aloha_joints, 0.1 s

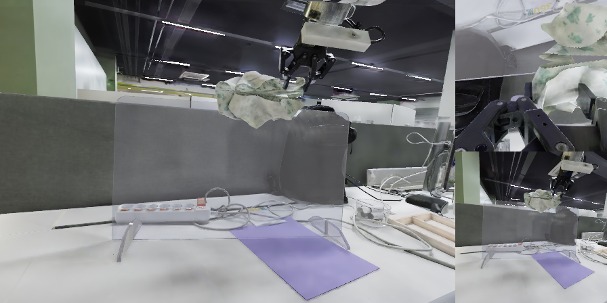R joints -32 -25 25 -145 11 162 7, 556 -79 457, 62 -18 -76, 35 94 6, 53. Camera 43 345 341, 91 -41 -12, -40 -91 6
[-0.550, -0.443, 0.432, -2.528, 0.183, 2.819, 0.128, 0.60]

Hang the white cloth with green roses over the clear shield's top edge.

[-0.624, -0.274, 0.491, -2.372, 0.107, 2.794, 0.183, 0.15]
